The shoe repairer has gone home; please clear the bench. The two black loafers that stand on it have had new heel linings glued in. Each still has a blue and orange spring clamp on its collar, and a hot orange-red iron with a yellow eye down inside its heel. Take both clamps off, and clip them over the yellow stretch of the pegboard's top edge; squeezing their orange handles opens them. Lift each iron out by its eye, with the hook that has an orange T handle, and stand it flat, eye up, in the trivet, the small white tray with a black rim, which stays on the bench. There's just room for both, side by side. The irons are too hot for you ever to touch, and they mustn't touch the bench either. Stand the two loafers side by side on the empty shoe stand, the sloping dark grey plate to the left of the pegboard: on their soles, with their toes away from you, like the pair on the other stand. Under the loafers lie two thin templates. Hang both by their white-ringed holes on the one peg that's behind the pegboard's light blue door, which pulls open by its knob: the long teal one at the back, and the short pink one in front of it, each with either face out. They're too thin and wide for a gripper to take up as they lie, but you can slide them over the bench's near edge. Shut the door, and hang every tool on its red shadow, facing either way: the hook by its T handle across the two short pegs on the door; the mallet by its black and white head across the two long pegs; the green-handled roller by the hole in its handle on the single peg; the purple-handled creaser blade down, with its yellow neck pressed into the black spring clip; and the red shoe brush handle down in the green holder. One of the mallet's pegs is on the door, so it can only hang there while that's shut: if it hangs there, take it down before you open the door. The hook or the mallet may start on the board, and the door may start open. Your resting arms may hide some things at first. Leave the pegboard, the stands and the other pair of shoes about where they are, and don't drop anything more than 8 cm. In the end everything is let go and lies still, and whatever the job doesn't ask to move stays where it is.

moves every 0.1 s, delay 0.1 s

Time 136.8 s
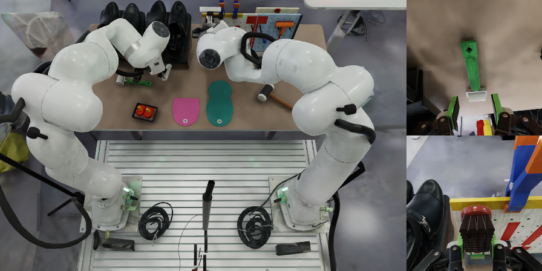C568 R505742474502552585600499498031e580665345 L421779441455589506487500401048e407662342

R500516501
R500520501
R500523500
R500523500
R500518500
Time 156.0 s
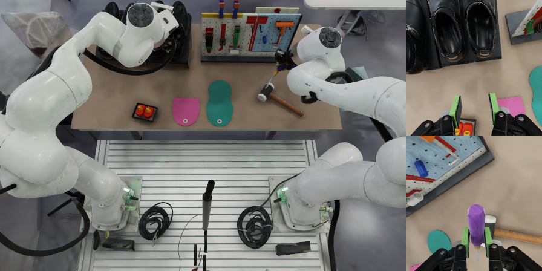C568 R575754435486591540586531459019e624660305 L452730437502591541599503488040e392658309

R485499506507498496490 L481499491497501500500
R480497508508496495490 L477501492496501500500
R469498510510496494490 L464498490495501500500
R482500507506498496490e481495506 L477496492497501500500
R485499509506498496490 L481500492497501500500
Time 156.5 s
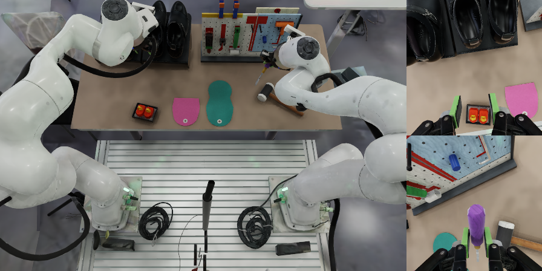C568 R565753439490586551590529468019e616658308 L439728433502593536599503486040e387660302

R480499511508497495490 L476503491497501500500
R470501514510496493490 L463501489496500499500
R482503510506498495490 L477499492
R484500511506499496490 L481502493498501500500
R479499513508497494490 L476503493498501501500
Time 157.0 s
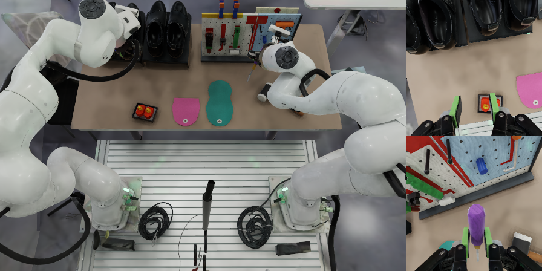C568 R555752444494579560594524477019e605657313 L428729429503595532599502485040e383662296

R470503516510496493490 L463502489497501500500
R482503512506498496490 L476500492
R484499512506498496490 L480502493498501500500
R479500512508497494490 L476504493
R470503516510497493490 L464502490497500500500
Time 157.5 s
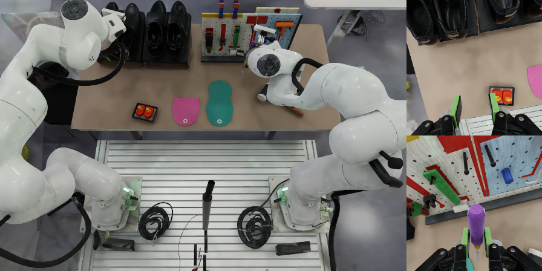C568 R543753450498571571598517486019e598657320 L413730425502596528599502485040e380664291

R482503513506498496490 L477500491
R483500512506498496490 L480501493498501500500
R479499512508497494490 L475503493498501501500
R469502516510497493490 L463503490497500500500
R480503512506498496490 L476500492
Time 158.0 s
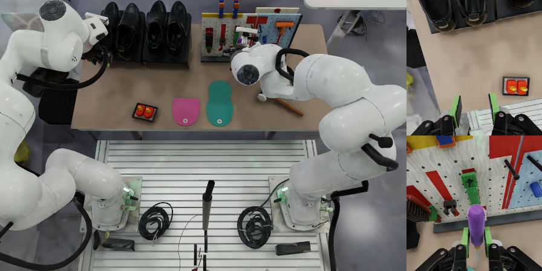C568 R530754456501560580599508493019e593658330 L397731420503597524599501484040e378667287

R483501512506498496490 L480501493498501500500
R480499512508497494490 L475503492
R472502515509497494490 L466502490497501500500
R480503511506498496490 L476500493
R494500506 L484501495
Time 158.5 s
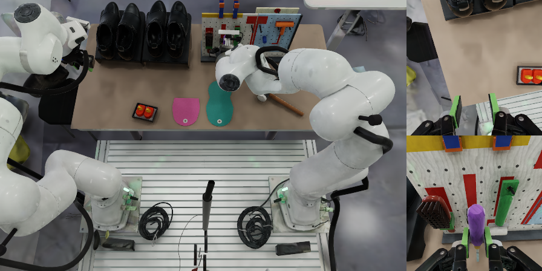C568 R520756462502550586600500498019e589660338 L384732416503598521599500483040e377669283

R500498500 L485502497499500500500
L483502495
L486500495498501500500
L491499496
L492500498
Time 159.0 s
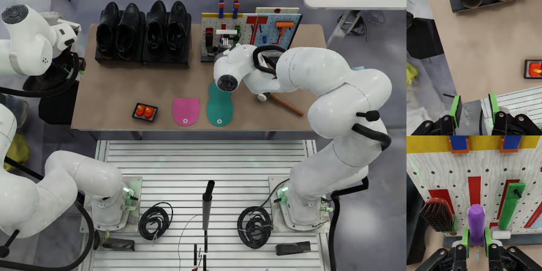C568 R520755462502550587600499498019e589661340 L378732413503598519598500482040e377669282

L492501499
L492501498
L493500498
L493500498
L496500498
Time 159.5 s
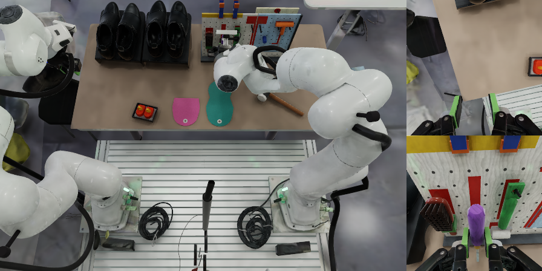C568 R520755462502550587600500498019e589661340 L374733413503598519598500482040e377670281

L498500499
hold
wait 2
R500500509
R500500516
R499501515
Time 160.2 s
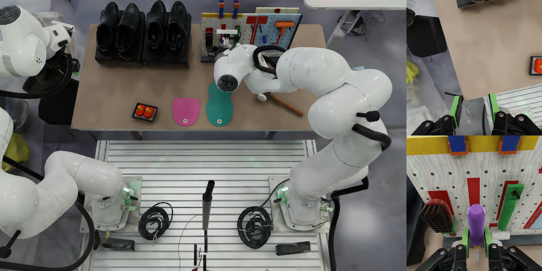C568 R521754465503549587600499497019e589661341 L373733413503598519598500482040e377670281

R498502512
R499500510501499500490
R499500511
R499503510
R498501509
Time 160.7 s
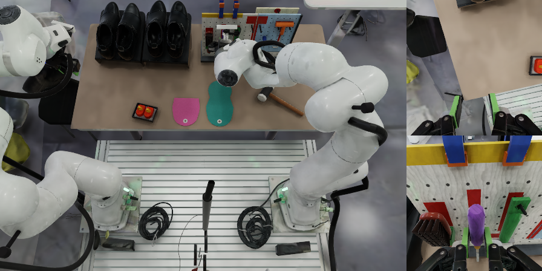C568 R520755470502548587600499498019e588663345 L373733413503598519598500482040e377670281

R499500508
R501501509
R501500511
R500500510
R499500506
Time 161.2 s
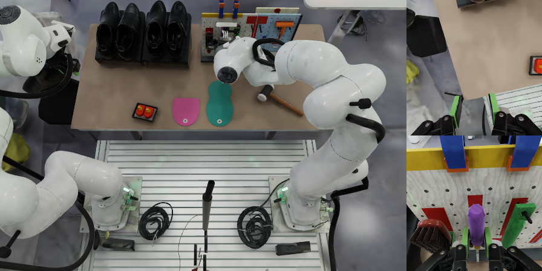C568 R520755473502548588600500498019e588664347 L373733413503598519598500482040e377670281

R499501502
hold
hold
hold
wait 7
R500500501500500500517
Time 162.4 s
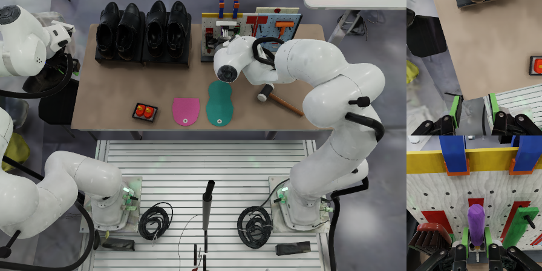C568 R520755473502549587600499498019e588664348 L373733413503598519598500482040e376670281

R500500501500500500517
R500500501500500500517
R500500499500500500510
R500492485
R500485472
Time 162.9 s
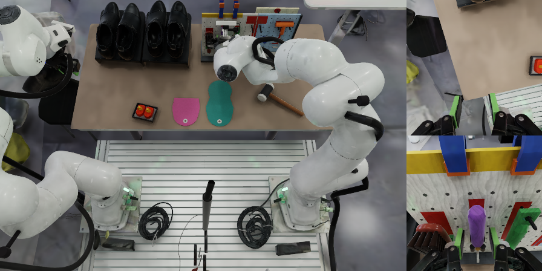C568 R520755473501549587600500499036e588663346 L373733413503598519598500482040e376670281

R501486474
R510496480493503499500
R518505484486505498500
R521506484482505498500
R522507487482505498500
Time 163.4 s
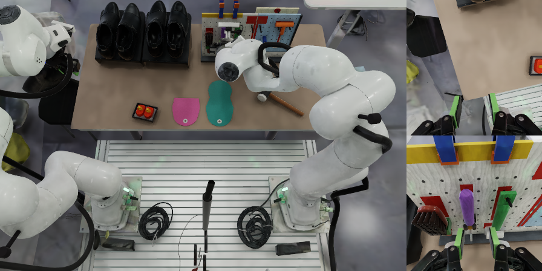C568 R525752462507561579600497494036e590660338 L373733413503598519598500482040e376670281

R522514491480503500500
R520512492481502503500
R517509490482500506500
R516508489482499507500
R515507491483498510500
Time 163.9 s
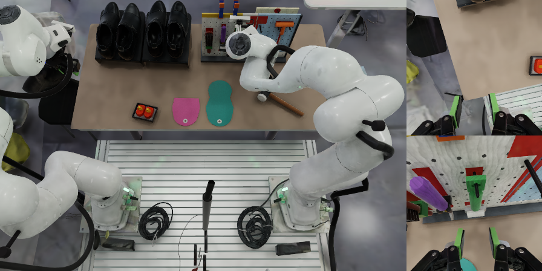C568 R535758458505584554600500492036e593659335 L373733413503598519598500482040e376670281

R516506491484497511500
R515504492488496514500
R514502494490496517500
R514501496495497518500
R512500497497497519500
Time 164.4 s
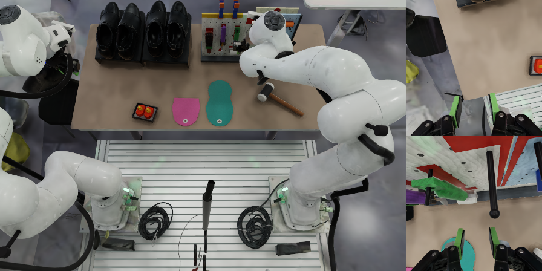C568 R543760456479591535597524494036e595658333 L373733413503598519598500482040e376670281

R514497498501498519500
R515496501504499520500
R518495503508501518500
R518496503510503516500
R519495504512505514500
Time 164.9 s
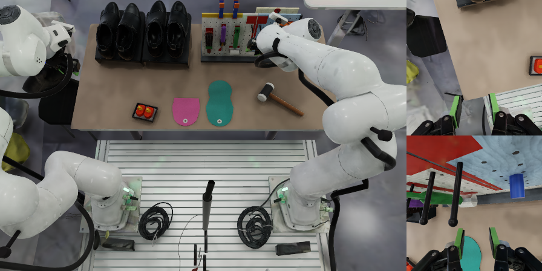C568 R552758458452577543584554497036e598658330 L373733413503598519598500482040e376670281

R521495504513506513500
R520496504513508510500
R518497503511508507500
R513497501509507505500
R507498500505503503500
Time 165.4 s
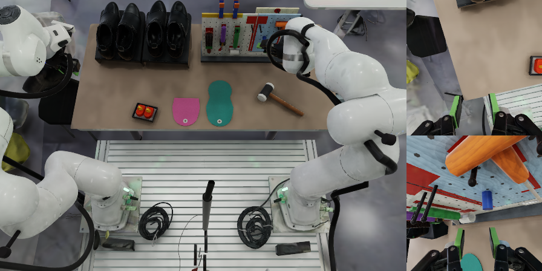C568 R562757461448558563574567499036e600657328 L373733413503598519598500482040e376670281

R506498500504503502500
R506498500503504502500
R508499500504504501500
R508499500504503501500
R507499500504504502500
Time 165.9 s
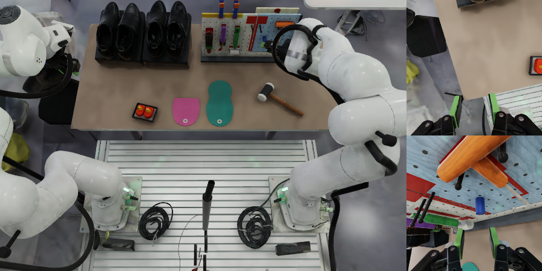C568 R566756462451553569573569499036e601657328 L373733413503598519598500482040e376670281

R507498500504504502500
R506498499504503501500
R503498499
hold
hold
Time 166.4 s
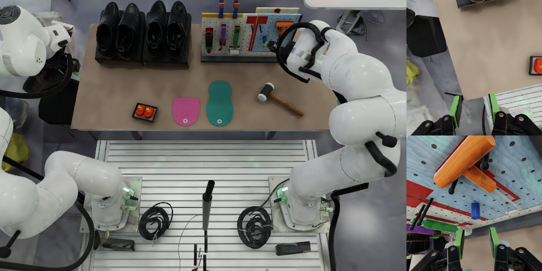C568 R569756462453549574572570499036e601657328 L373733413503598519598500482040e376670281

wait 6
R498502508
R496504515
R495507520
R496507518
R498503513
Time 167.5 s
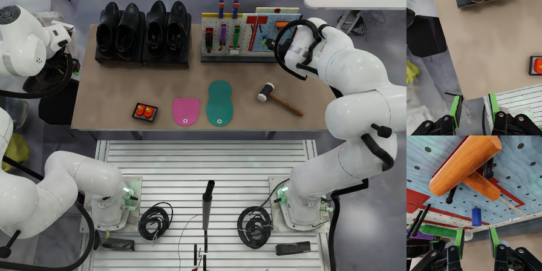C568 R566758468453549574571570499036e600658332 L373733413503598519598500482040e376670281

R499501508
R499502506
R499503507
R498503509
R498504510
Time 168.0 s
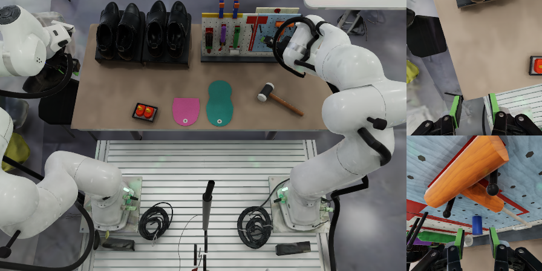C568 R566758471453549574571570499036e599659336 L373733413503598519598500482040e376670281

R498503509
R499502507
R499501504
R500501502
R500502501
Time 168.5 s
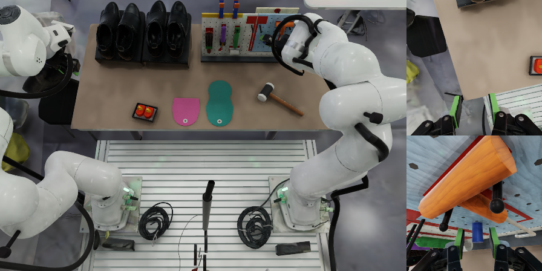C568 R565759473453548574571570499036e598659338 L373733413503598519598500482040e376670281

R500502501
R500502501
hold
hold
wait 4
R500500500500500500464
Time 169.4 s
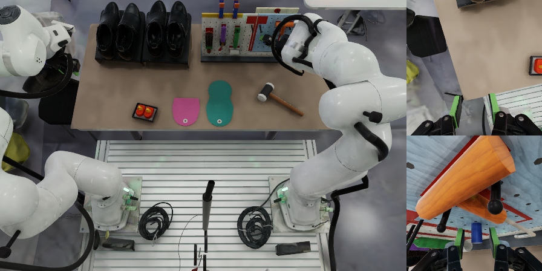C568 R565759473453549574571570499036e598660339 L373733413503598519598500482040e376670281

R500500500500500500464
R500500500500500500467
R500500500500500500476
R500500500500500500483
R500500500500500500483
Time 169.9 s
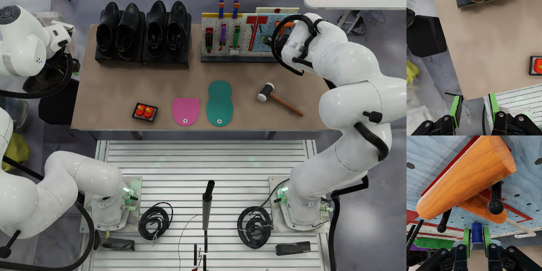C568 R565759473453549574571570499017e598659338 L373733413503598519598500482040e376670281

R502500491500492500483
R503500482500483500490
R506500474499479501490
R508500474499480501490
R510500476499480501490
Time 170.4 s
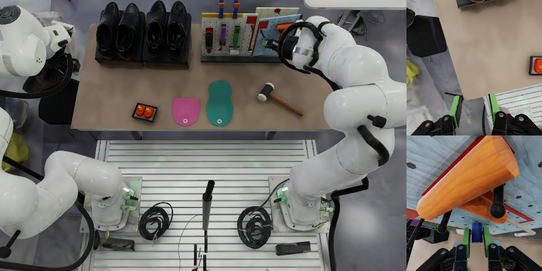C568 R567759466436548560569570518017e601659336 L373733413503598519598500482040e376670281

R512500477499480500490
R513500478499480500490
R514500480499481500490
R516500481499480500490
R517500482499480500490
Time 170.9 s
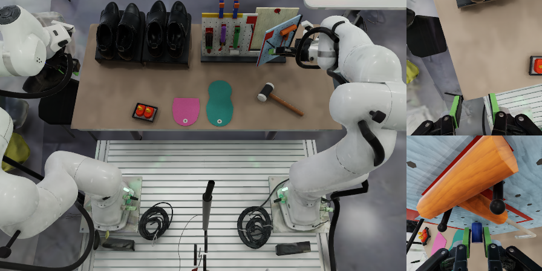C568 R573759455419548533558570542017e605660339 L373733413503598519598500482040e376670281

R518500484499480500490
R519500485499480500490
R520500487499480500490
R522500488499480500490
R522500490499480500490
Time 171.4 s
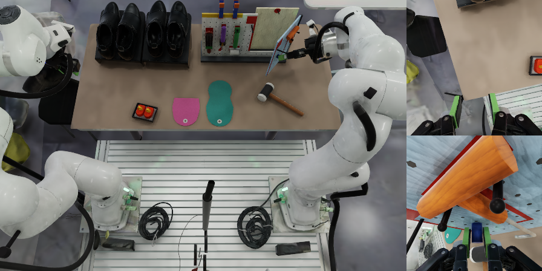C568 R582759447412548501539570560017e608664350 L373733413503598519598500482040e376670281

R523500492499480500490
R524500494499480499490
R524500495499480499490
R522500497499482499490
R519500499499485499490
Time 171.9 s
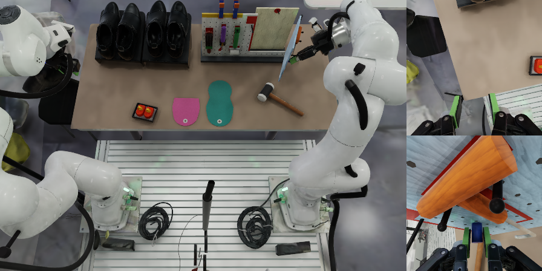C568 R593759444418548470516570570017e610672365 L373733413503598519598500482040e376670281

R516500500499488499490
R510500501499494499490
R508500502499495499490
R508500502500495500490
R510500502500493500490
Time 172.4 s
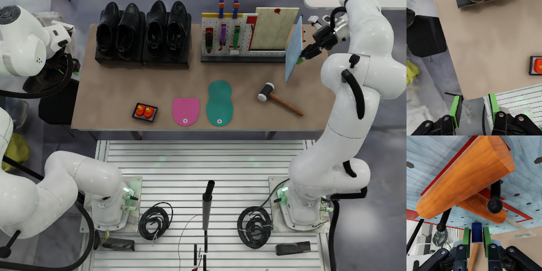C568 R598759443423548458505570571017e612679372 L373733413503598519598500482040e376670281

R509500502500494500490
R509500502500494499490
R509500502500494499490
R506500502500496499490
R503500502
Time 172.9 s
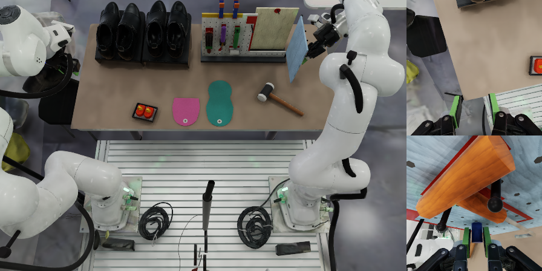C568 R602759444428548450497570571017e614683376 L373733413503598519598500482040e376670281

hold
hold
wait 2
R501500501500501499514 L514506501
R501500501500501499509 L528511502499501500500
R501500501500501499509 L537516502
